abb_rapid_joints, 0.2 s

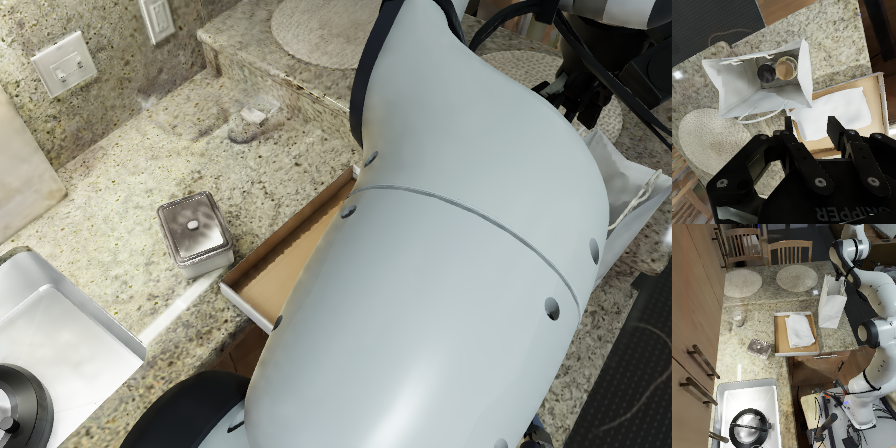R joints -3 9 0 -72 -2 90 -61, 627 -35 389, 15 -6 -99, -85 50 -16, 43. Camera 108 -24 804, 53 29 -80, 49 -87 0
MoveAbsJ [-2.7,8.5,0.2,-72.4,-2.1,90.5,-61.2], vmax, fine, tool0;
g_MoveTo 43.4;

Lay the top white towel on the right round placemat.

MoveAbsJ [-2.2,9.8,0.2,-71.0,-4.3,90.0,-59.6], vmax, fine, tool0;
g_MoveTo 43.9;
